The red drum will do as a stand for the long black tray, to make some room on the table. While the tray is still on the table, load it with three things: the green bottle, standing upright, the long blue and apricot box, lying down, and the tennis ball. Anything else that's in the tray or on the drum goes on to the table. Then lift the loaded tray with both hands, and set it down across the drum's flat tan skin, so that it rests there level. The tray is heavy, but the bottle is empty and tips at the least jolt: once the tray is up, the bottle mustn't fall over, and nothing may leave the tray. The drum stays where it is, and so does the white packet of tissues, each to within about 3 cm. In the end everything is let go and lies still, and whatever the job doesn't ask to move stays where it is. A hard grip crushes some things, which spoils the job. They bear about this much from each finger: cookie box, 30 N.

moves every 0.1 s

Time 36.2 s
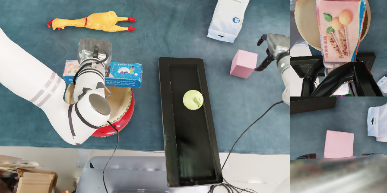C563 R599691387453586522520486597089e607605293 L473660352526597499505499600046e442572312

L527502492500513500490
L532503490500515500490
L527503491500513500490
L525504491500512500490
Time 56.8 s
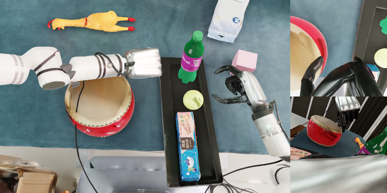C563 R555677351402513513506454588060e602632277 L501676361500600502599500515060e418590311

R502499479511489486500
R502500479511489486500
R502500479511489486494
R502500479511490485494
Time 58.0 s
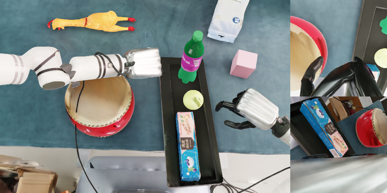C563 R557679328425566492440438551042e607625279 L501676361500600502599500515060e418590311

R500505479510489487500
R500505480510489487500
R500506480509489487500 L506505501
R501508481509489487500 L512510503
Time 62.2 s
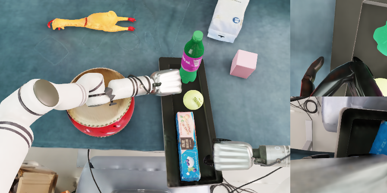C563 R558712308486598512402488483035e605621286 L520711366500600502599500515056e447621311

R499499501500501500491 L500500499500500500491
R500499501500500500491 L500500500500500500491
R500499502500500501491 L500500500500500500491
R499499501500500501491 L500500500501500500491
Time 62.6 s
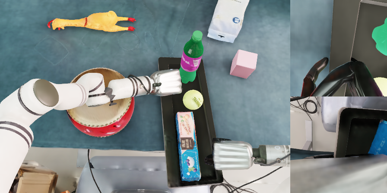C563 R558711308486598512402488484018e605621286 L520711366500600502599500514038e447621311

R500500500500500500492 L500500500500500500491
R500500500500500500493 L499501500499500500491
R500500500500500500495 L500501500500500500495
R500500500500500500495 L500500500500500500495
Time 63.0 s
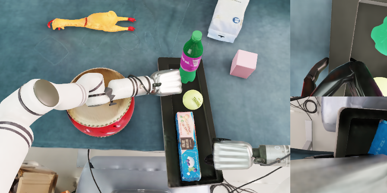C563 R558711308486598512402488484018e605621286 L520711366500600502599500514037e447621311

R500500500500500500505 L500501500500500500495
L500501500500500500505
hold
hold
R500497500 L500497500
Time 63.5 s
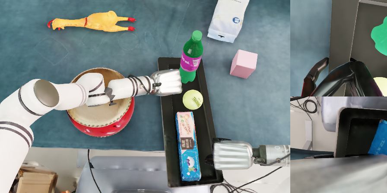C563 R558711308486598512402488484018e605621286 L520711366500600502599500514037e447621311

R500493500 L500494500
R500488500 L500488500
R500485501 L500484502
R500486502 L501484503
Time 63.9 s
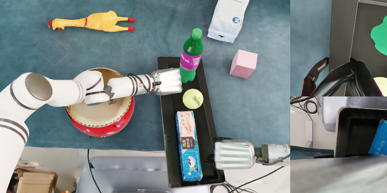C563 R558708307486598512402488484018e607616288 L520708365499600501599501514037e444617312

R500489502 L501487503
R500493501 L501491503
R500497501 L502495503
L502496502
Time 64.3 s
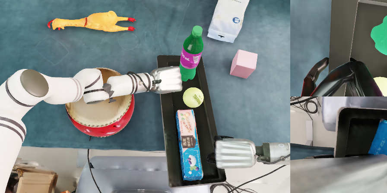C563 R558706308486598512402488484018e608613288 L520706365499600501599501515037e443616313

L502496502
R499498501 L501496503
R499498501 L502496503
L502496502
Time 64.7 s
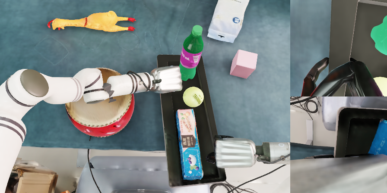C563 R558706308487598512402489484018e608613288 L520706366499600501599500515037e443616313

L501497501
L501498501
hold
hold
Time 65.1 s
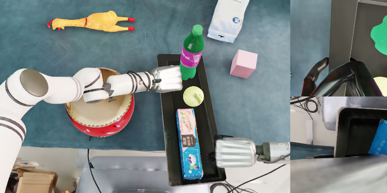C563 R558705308486598512402489484018e608613288 L520705366500600502599500514037e443615313

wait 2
R500497499 L501496500
R500493499 L500493500
R498487500 L499486501
R497482500 L498481501
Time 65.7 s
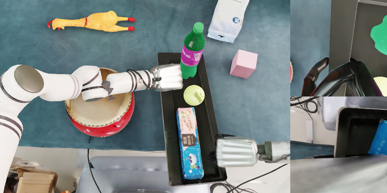C563 R558701308486598512402488484018e608609289 L520701366500600502599500514037e441612314

R494476501 L494475501
R490472501 L490472502
R483469502 L483469503
R478468503 L478468503
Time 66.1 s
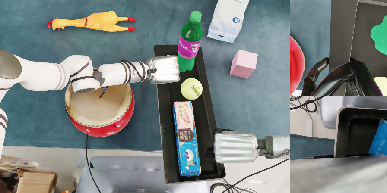C563 R553690308486598512402488484018e609597291 L515690366500600502599500514037e434602315

R472471504 L472470504
R468474504 L468473504
R466479503 L466479504
R466482504 L466482504
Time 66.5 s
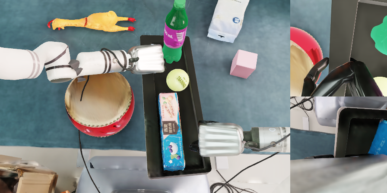C563 R540680309486598512402488484018e607586294 L502680367500600502599500514037e426591314

R477489502 L477489502
R476491502 L476490503
R470490502 L470490502
R475492503 L475492503
